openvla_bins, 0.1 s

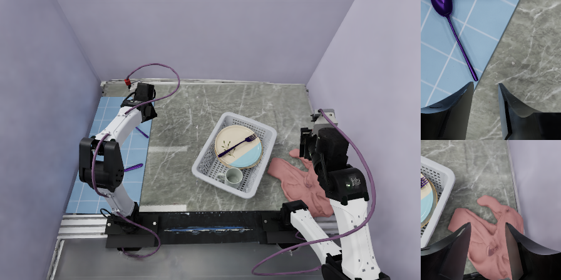R 339 8 760, 20 -50 84, 97 -3 -25, 45. L -287 -106 1014, -32 -16 94, 89 -39 24, 33. Camera 970, 2 -50 -86

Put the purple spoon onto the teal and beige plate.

128 128 128 128 128 128 136 119 127 134 128 123 121 100
